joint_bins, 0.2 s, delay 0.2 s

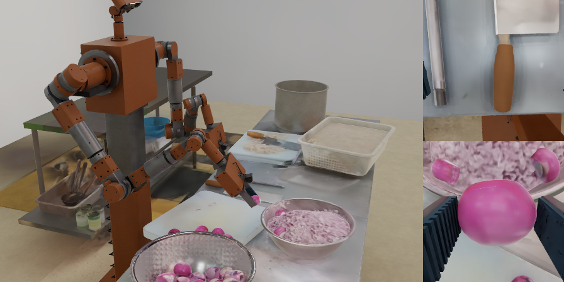R joints 129 -85 -99 -89 13 86 0, 607 -222 177, 62 15 -77, 20 -98 -3, 47. L joints -94 -94 147 -126 13 121 -47, 350 185 115, 27 -2 -96, -3 -100 1, 87. Camera 988 -1677 933, -32 88 -34, 94 34 0

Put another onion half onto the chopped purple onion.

135 126 127 156 129 106 122 10 128 128 128 128 128 128 128 255
